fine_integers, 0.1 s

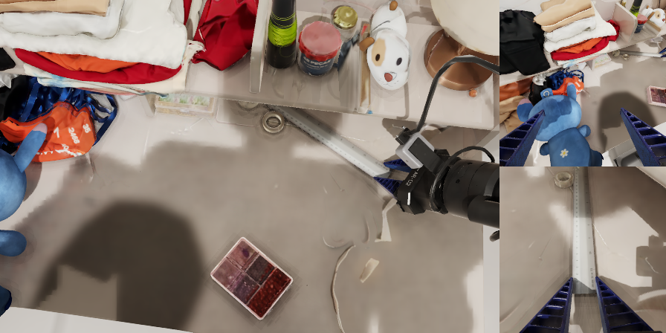R 472 -194 15, 34 62 -70, 87 -49 0, 32. L 247 421 343, 76 -30 -58, -36 -93 2, 103. Camera 150 2 882, 33 5 -94, 14 -99 0
47219,-19358,1513,-22316,-13057,-9267,3244,24672,42108,34325,25981,-4717,13370,10340

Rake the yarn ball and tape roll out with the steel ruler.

47186,-19160,1493,-21946,-13486,-9118,0,24672,42108,34325,25981,-4717,13370,10340
